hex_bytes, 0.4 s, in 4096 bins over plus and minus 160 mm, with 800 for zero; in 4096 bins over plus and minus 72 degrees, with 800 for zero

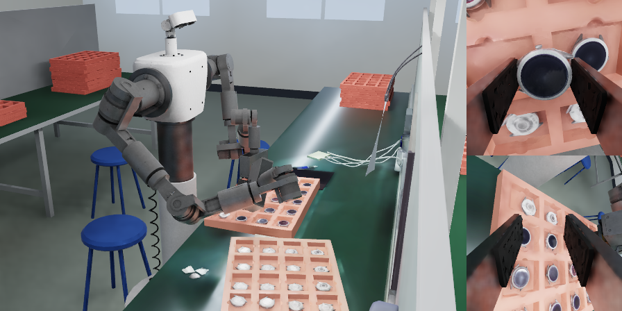R 31 724 1590, -38 57 73, 22 -71 67, 34. L 85 828 1811, 1 99 -13, -49 -11 -87, 40. Camera 888, 0 34 94, 100 0 0

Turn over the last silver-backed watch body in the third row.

800800800800800800A227B06557D18A67EF72AA22
